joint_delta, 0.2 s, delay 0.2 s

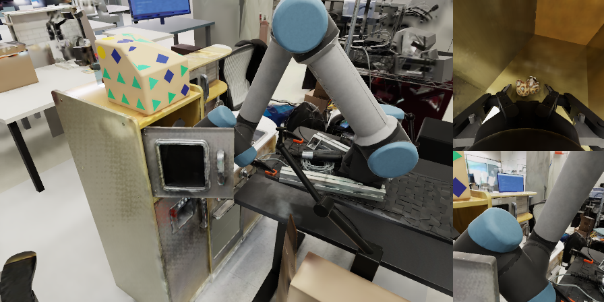R joints -157 -49 118 -206 -87 -2, 552 396 283, 65 33 -69, 45 -89 0, 74. Camera -86 940 869, 48 -69 -54, -82 -57 0

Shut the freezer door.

R517352726405399591501
